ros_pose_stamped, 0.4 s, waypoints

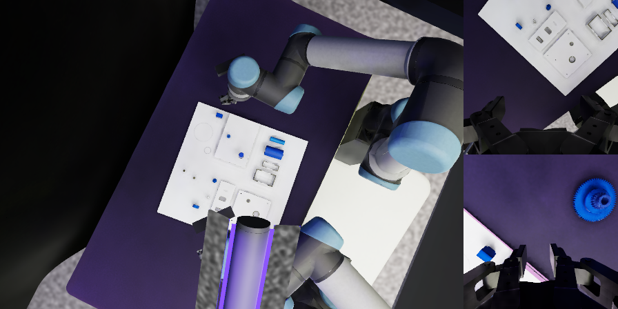R 468 -133 77, 1 1 -100, -65 -76 -1, 28. L 326 258 306, -3 2 -100, -66 -75 0, 85. Camera 373 134 1343, 3 -7 -100, -91 -42 0
right_pose: {position: {x: 0.4676, y: -0.1333, z: 0.0775}, orientation: {x: -0.939, y: 0.344, z: -0.004, w: 0.005}}
right_gripper: {position: 0.0280}
left_pose: {position: {x: 0.3260, y: 0.2581, z: 0.3062}, orientation: {x: -0.936, y: 0.353, z: 0.019, w: 0.006}}
left_gripper: {position: 0.0850}

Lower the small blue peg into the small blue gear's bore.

right_pose: {position: {x: 0.4499, y: -0.0112, z: 0.0726}, orientation: {x: -0.903, y: 0.429, z: -0.002, w: 0.001}}
right_gripper: {position: 0.0282}
